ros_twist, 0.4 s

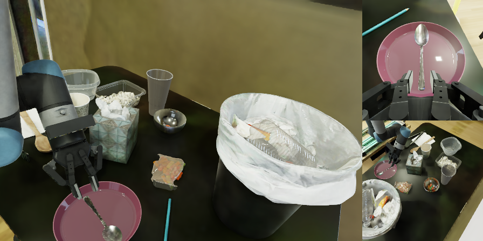R 310 -130 49, -9 -64 -77, -99 13 0, 30. Camera 128 -482 507, 70 46 -54, 63 -77 15

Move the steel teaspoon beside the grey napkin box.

twist: {linear: {x: 0.000, y: -0.001, z: -0.017}, angular: {x: 0.00, y: 0.00, z: 0.00}}
gripper: {position: 0.031}
